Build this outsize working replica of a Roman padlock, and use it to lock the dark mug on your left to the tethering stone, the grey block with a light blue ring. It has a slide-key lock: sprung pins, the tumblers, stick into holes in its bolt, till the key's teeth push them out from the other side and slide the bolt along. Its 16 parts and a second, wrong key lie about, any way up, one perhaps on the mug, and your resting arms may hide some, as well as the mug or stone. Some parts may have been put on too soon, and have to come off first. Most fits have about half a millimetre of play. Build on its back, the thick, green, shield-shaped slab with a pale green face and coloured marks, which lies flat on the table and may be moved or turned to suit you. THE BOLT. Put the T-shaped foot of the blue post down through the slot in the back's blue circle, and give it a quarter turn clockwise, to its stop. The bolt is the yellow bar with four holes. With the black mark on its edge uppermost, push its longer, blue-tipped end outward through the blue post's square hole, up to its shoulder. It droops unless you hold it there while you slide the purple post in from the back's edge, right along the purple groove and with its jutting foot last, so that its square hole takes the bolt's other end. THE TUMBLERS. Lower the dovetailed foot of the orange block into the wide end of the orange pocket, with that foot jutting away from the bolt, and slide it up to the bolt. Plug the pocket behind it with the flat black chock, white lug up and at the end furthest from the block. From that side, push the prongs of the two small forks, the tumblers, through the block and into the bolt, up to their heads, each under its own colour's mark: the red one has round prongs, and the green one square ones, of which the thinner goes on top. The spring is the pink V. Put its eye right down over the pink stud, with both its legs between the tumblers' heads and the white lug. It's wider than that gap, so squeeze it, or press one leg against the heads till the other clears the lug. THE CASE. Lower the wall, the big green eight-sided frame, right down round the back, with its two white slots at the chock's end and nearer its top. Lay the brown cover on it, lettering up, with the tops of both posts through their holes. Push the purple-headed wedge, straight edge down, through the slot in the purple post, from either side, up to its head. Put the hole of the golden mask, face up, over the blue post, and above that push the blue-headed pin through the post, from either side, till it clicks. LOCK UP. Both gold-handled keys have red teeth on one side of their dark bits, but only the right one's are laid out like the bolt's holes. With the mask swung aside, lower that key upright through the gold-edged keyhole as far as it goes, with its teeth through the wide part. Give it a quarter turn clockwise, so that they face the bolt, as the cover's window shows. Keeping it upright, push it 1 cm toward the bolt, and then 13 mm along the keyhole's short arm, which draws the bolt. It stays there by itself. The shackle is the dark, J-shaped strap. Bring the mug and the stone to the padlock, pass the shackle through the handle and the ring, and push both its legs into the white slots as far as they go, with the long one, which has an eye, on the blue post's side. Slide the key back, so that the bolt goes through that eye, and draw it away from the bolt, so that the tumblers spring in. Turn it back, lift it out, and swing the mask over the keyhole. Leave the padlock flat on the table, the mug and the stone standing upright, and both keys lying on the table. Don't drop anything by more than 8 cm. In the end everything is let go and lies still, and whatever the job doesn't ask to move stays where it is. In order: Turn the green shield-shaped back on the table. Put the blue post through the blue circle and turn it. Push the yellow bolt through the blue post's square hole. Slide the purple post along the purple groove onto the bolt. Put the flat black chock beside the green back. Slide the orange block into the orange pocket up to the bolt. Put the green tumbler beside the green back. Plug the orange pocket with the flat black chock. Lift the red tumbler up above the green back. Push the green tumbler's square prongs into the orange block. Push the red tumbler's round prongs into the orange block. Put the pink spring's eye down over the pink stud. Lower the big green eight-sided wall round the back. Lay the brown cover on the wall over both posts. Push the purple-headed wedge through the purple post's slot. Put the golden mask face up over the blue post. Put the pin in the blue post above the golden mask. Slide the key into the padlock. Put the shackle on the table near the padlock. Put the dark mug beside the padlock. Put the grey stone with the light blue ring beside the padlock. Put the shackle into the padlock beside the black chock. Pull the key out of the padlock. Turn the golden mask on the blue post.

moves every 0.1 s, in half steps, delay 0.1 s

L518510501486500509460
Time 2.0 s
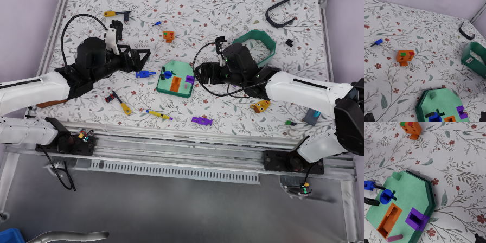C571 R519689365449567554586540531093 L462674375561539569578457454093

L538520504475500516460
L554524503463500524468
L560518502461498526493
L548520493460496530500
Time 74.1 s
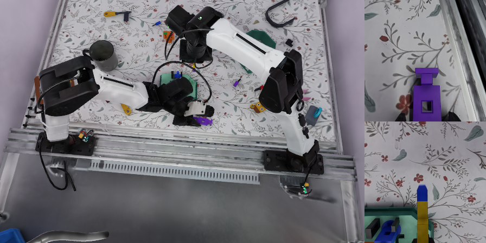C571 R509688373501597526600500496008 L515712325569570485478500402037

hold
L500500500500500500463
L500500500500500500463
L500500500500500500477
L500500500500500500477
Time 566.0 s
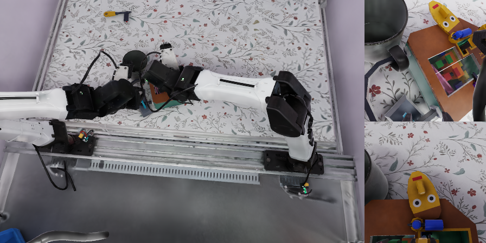C571 R487688361485571569597498523011 L463688343542570557591467474026

R498484530510506507490
R498484528510506507490
R497488522508506506490
R499490516506504504490
R499494512504504504490
R498498506502502502490
R498498504
R498498506
R498498506
R498498506
R498498506
R498498506
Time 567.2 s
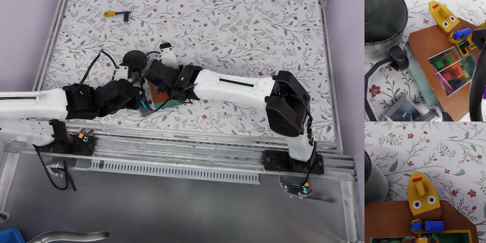C571 R486688362486571569597498523011 L463688343542570557591467474026

R498498506
R498498506
R498498504
R498498504
R498498504
R498498504
R498498504
R498498504
R498498504
R498498504
R498498504
R498498504
R498498504
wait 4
R502500500498502502490
R504500500498506502490
R504498500498506504490
R504498500498506502490
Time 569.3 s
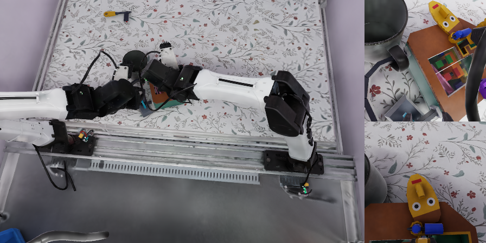C571 R487688362486570570598498522011 L463688343542570557591467474026

R502494508500506504490
R499488516504506506490
R499488516504506506490
R499488518504506506490
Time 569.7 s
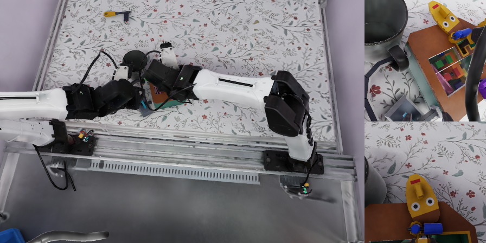C571 R487688362487571570598498521011 L463688343542570557591467474026

R499486518504506506490
R499486516504506506490
R499490512502502506490
R498492508500500504490
R498496502500498504490
R498500500498496502490
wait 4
R502500506496494502490
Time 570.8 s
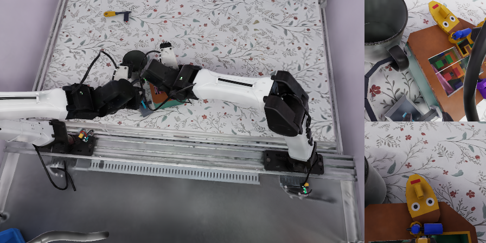C571 R486688362487571569598497521011 L463688343542570557591467474026

R507500512492490502490
R511504511492492500490
R516508505492494496490
R520508503496498494490
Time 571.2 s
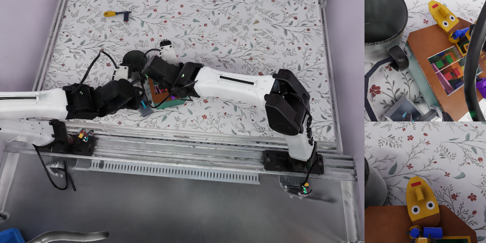C571 R486688364485572568597498524011 L463688343542570557591467474026

R524508503494498492490
R526512500494498492490
R528514498494498492490
R528516494494498492490
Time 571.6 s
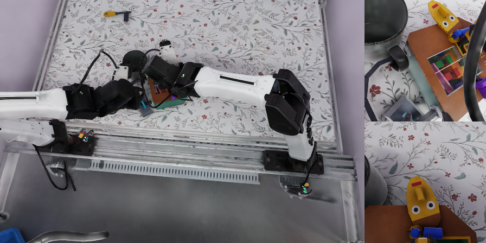C571 R486688364484572568597498525011 L463688343542570557591467474026

R527516490493498490490
R525518484491496490490
R523522481489496491490
R523522479487494491490
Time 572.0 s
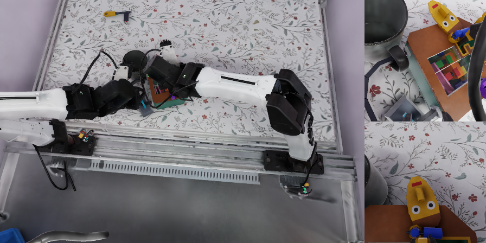C571 R487688364483571568597499525011 L463688343542570557591467474026

R523526475487494489490
R524530471485494487490
R524534465483492485490
R526536462483492485490
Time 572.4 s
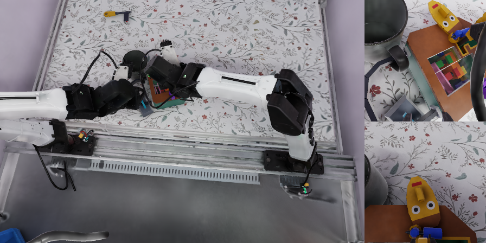C571 R487688364483571568597499526011 L463688343542570557591467474026

R526536462483492485490
R526536462483492485490
R526536464483492483490
R524536465483492483490
R524536465483492483490
R524536465483492483490
R526534464483492483490
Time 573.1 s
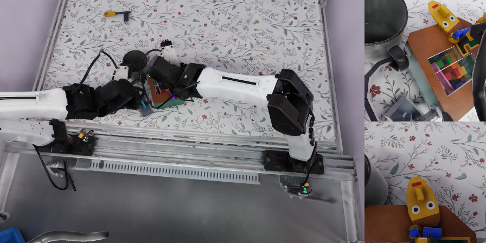C571 R487688364482571568597499526011 L463688343542570557591467474026

R524534467483494483490
R520532467485494485490
R518532469485494485490
R520532471485494485490
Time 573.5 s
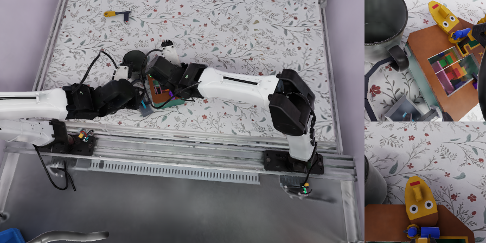C571 R487688364482571568597500526011 L463688343542570557591467474026

R522532473485496485490
R522532473485496485490
R520532473485496485490
R520532473485496485490
R513514489494500492490
R504494508502506500490
R504496506
R504496504
R506496502
R508498502
R510498501
R510498503
R512498503
R512498503
R512498503
R512498503
R512498503
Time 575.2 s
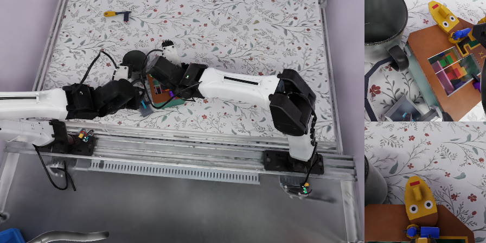C571 R488688364482571568597500526011 L463688343542570557591467474026

R512498503
R510498503
R510498503
R508496502
R508498502
R506498502
R506498502
R506498502
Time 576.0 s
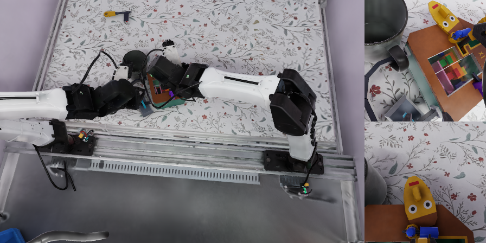C571 R488688364482571568597501525011 L463688343542570557591467474026

R506498502
R506498502
R506498502
R506498502
R504498502
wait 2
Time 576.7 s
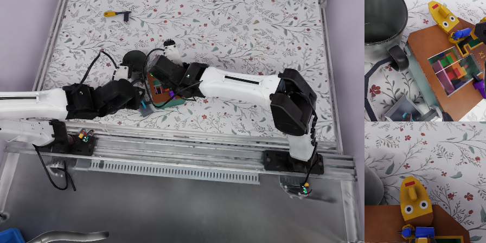C571 R489688364483571568597500524011 L463688343542570557591467474026

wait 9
R496498498500494500490
R496498498500490500490
R496498498500486500490
R496498498500482500490
R496498500500476500490
R496498500498472500490
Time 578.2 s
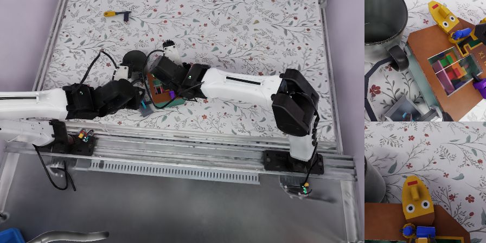C571 R489688364479570568595499530011 L463688343542570557591467474026

R496498500498468500490
R494498500498464500490
R494498500498460500490
R494498500498456500490
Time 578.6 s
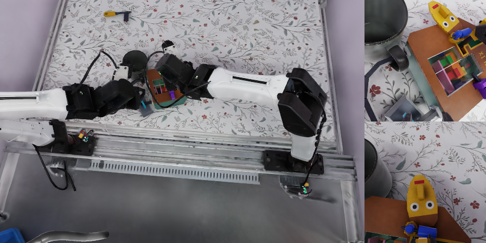C571 R488688364470570564590499543011 L463688343542570557591467474026

R494498500498452500490
R494498498498450500490
R494498498500450500490
R494500498500450498490
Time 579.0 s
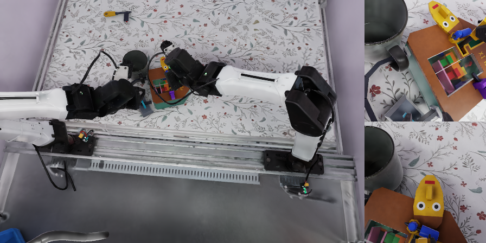C571 R488688364457571556579499561011 L463688343542570557591467474026

R494500498500450500490
R494500498500450500490
R496500496500450500490
R496500496500450500490
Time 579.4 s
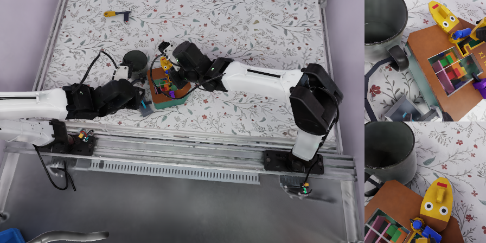C571 R488688363447571545564499577011 L463688343542570557591467474026

R496500496500450502490
R496500496498450502490
R498498498498450502490
R496500498498450502490
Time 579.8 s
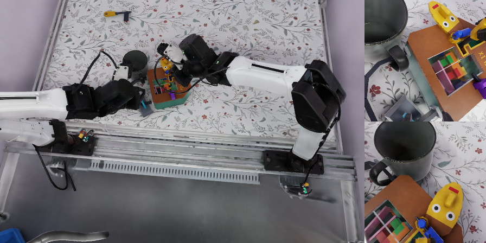C571 R488688363438571533545498589011 L463688343542570557591467474026

R496500498498450500490
R496500498498450500490
R496502500496450500490
R492508498496450502490
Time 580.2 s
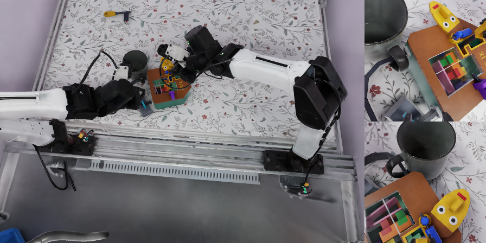C571 R490687363434573520526496597011 L463688343542570557591467474026

R482508495494448504490
R480508493496448506490
R482508495496450506490
R484508497496454506490
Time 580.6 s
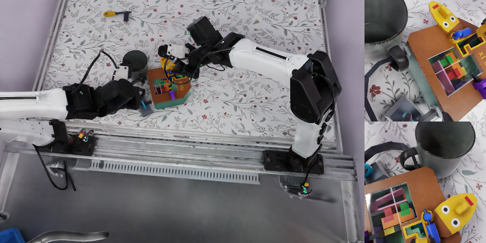C571 R489687363433574505504497600011 L463688343542570557591467474026

R486508497496458506490
R486508497494460506490
R488508499494466506490
R488506499494470508490
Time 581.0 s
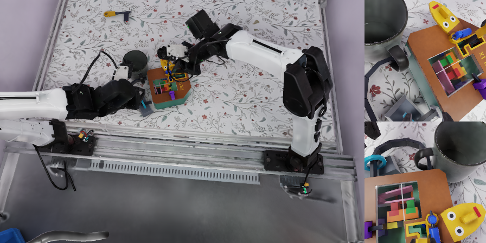C571 R489687362433574493486498599011 L463688343542570557591467474026

R488508499494476508490
R488506501494482508490
R486506503494488508490
R486506503492492508490
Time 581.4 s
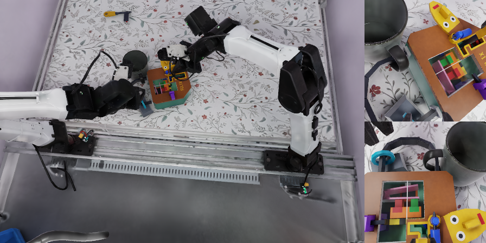C571 R489687362434574488478496597011 L463688343542570557591467474026

R486506505492494508490
R486506505490496507490
R486506503492498506490
R486506501496498506490
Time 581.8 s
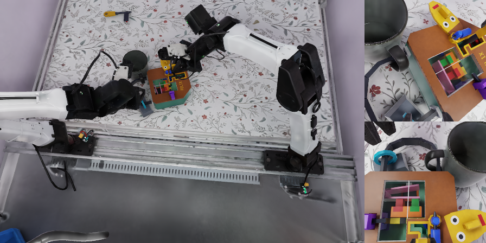C571 R489687362433573484476499597011 L463688343542570557591467474026

R488508499
R488508497
R492508498
R496506500
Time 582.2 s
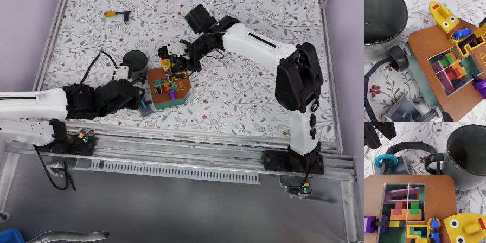C571 R488688362432571482475500597011 L463688343542570557591467474026

R500504502
R502498502
R502498502
R502496500502504500490
R500496498500506502490
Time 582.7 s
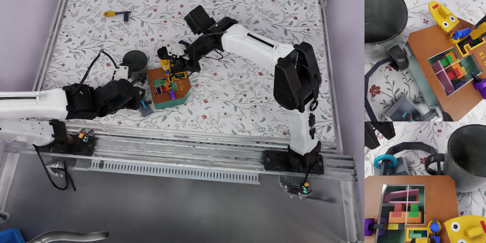C571 R487688362431571482475500597011 L463688343542570557591467474026

R500492498
R500490498
R500488498
R500486496
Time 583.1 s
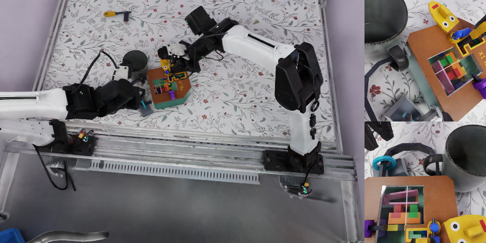C571 R487688362431570483477500597011 L463688343542570557591467474026

R502484498
R502482498
R502480496
R500478496
R502476496
R502474498
R500470498
R500466496
R502462498
R500456498
R500450498
R498444498
R498446498
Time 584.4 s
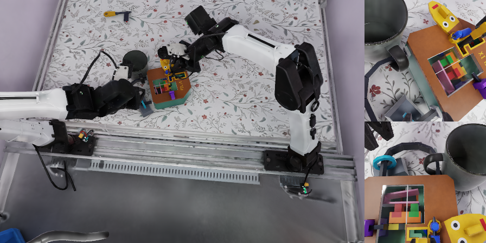C571 R488688362431571483477501597011 L463688343542570557591467474026

R500442500
R500440502
R500438502
R498434502502502506490
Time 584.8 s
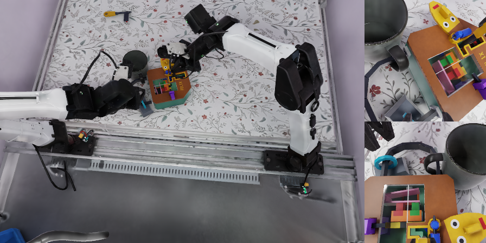C571 R488686362433572483478502597011 L463688343542570557591467474026

R498434500502500506490
R496432500504500506490
R496428500504500508490
R500500500500500500490
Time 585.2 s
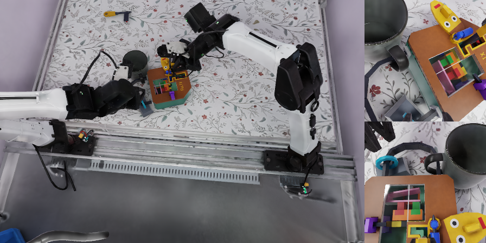C571 R488686362433573483478502598011 L463688343542570557591467474026

hold
hold
R500492498
R500490498
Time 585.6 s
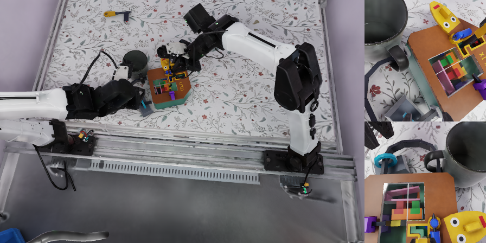C571 R488687362434573483478502598011 L463688343542570557591467474026

R500490498
R502486496502500506490
R506484496505500512490
R502484494505500510490
R496484492504498508490
R492484494
R492484494
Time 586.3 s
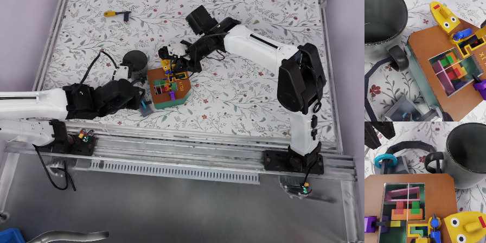C571 R489687362432572485478500598011 L463688343542570557591467474026

R492484498
R492484498
R492484498
R492484498
R492484498
R492484498
R492484498
R492484498
R492484498
R492484498
R492486498
R494486498
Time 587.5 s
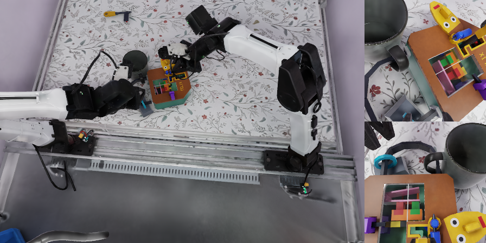C571 R488687362432572485478500598011 L463688343542570557591467474026

R496488498
R498490500
R498492500
R498492500
R500494500
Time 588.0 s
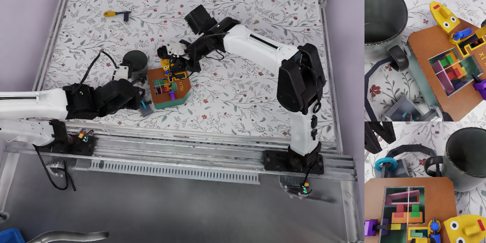C571 R488686362431571485478499598011 L463688343542570557591467474026

R500494500
R500494500
R500494500
R500496500
R500496500
R500496500
R500496500
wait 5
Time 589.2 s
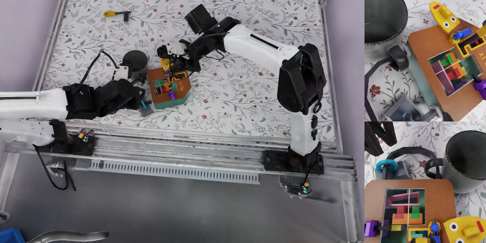C571 R487685362431571485478499597011 L463688343542570557591467474026

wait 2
R502498502498502500490
R504494504
R504492504
R504490504
R504490504
R506492504
R506490504
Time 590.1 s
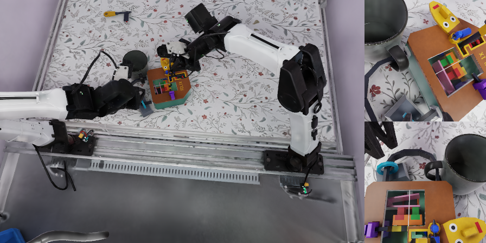C571 R487684362430570485477499597011 L463688343542570557591467474026

R506490504
R506488504
R506488504
R506486504
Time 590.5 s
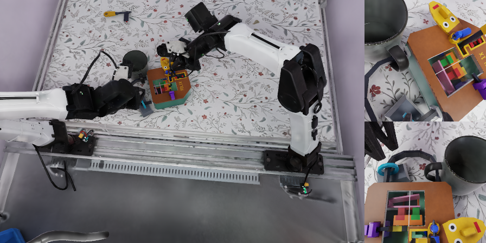C571 R487683362430570485477499597011 L463688343542570557591467474026

R506486504
R506484504
R506482504
R506480504
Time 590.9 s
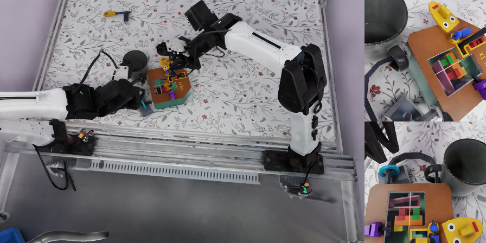C571 R487681362430570485477499597011 L463688343542570557591467474026

R508478504
R508484504
R508484504
R508486504
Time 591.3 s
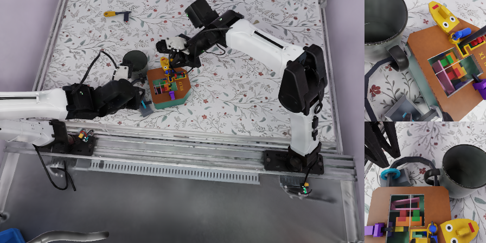C571 R487678362430569485477498597011 L463688343542570557591467474026

R508490504
R508490504
R510490503496504496490
R510492503496504496490
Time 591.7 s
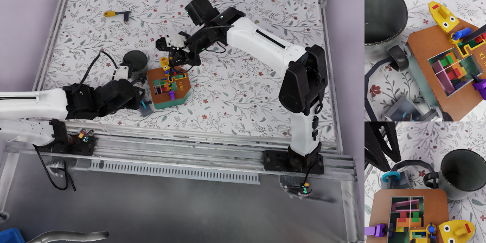C571 R487675362429569485477498597011 L463688343542570557591467474026

R512490503496504496490
R512488501496504496490
R512486501496504496490
R512490503
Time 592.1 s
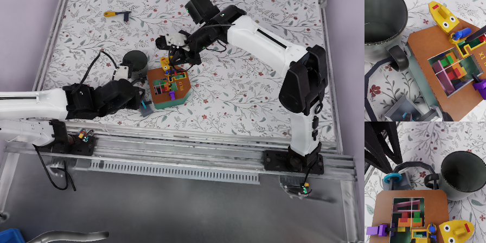C571 R487674361430569485477498597011 L463688343542570557591467474026

R512496503
R510502503
R510504503
R510504503
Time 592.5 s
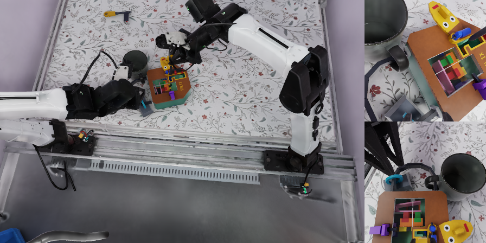C571 R487672361429569485477498597011 L463688343542570557591467474026

R510504505
R508504504
R506502504
R504502506
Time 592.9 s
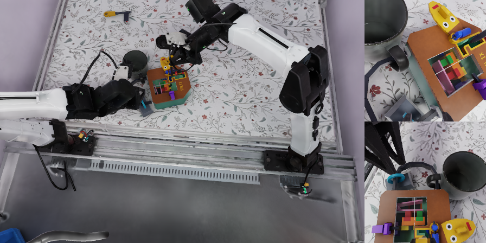C571 R487673361430570484478500597011 L463688343542570557591467474026

R502502506
R502502506
R502502506
R502502506
R502502506
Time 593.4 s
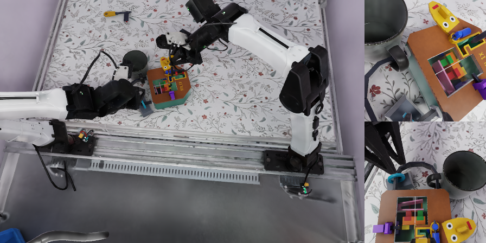C571 R488673361430570484478501598011 L463688343542570557591467474026

R500502504
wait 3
R500504500
R500504500
R500504500
R500504500
R500504500
R500504500
R500504500
R500490502502498498490
R498474504
